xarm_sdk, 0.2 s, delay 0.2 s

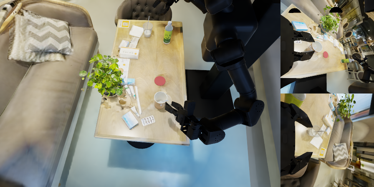R 376 -454 173, 75 30 -59, 38 -92 1, 108. L 258 410 187, 44 -70 -56, -90 -31 -32, 41. Camera 403 828 1114, 4 -46 -89, -100 -7 -1
right.set_servo_cartesian([375.6, -453.6, 173.5, 179.0, -54.0, 23.3])
right.set_gripper_position(850)
left.set_servo_cartesian([257.8, 410.4, 187.4, -150.5, -49.9, -94.4])
left.set_gripper_position(320)

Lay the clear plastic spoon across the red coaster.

left.set_servo_cartesian([249.5, 402.8, 183.7, -150.6, -49.5, -96.4])
left.set_gripper_position(316)
